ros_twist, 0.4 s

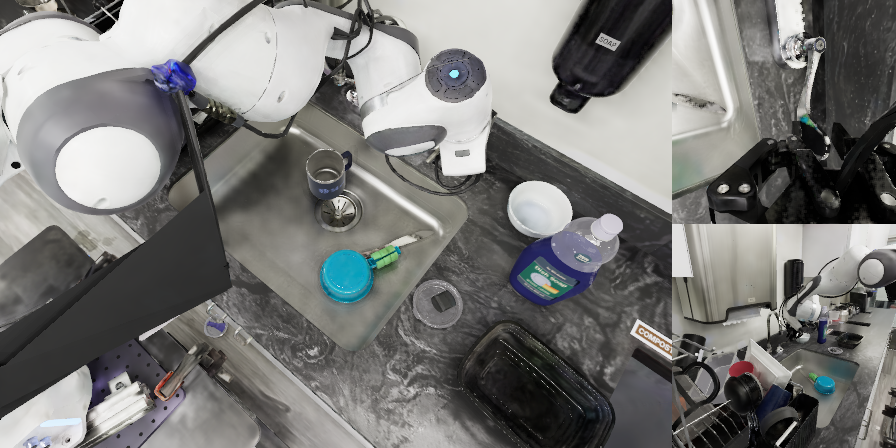R 795 -263 83, 45 -4 -89, 88 -14 45, 38. Camera 247 -390 773, 34 29 -89, 64 -77 -1

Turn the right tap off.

twist: {linear: {x: 0.000, y: 0.000, z: -0.001}, angular: {x: -0.01, y: 0.00, z: 0.00}}
gripper: {position: 0.038}
